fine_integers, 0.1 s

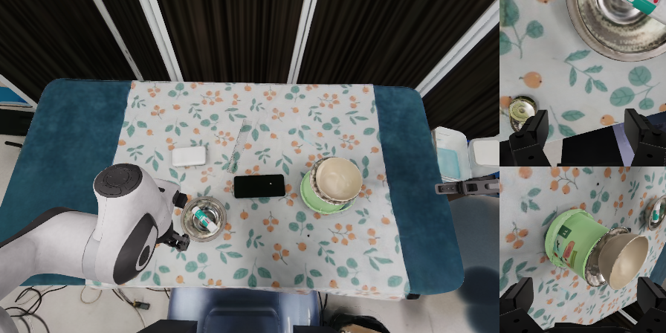R 442 -433 253, 10 70 -70, -28 70 66, 85. L 312 205 117, -19 2 -98, -26 -97 3, 62. Camera 251 -2 828, 36 1 -93, 4 -100 1
44198,-43257,25337,-3286,27055,10938,8487,31198,20525,11664,30924,-4082,-3016,6162

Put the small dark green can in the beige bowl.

44203,-43256,25341,-3290,27042,10960,8500,29761,24240,11084,30992,-4723,-2933,6172
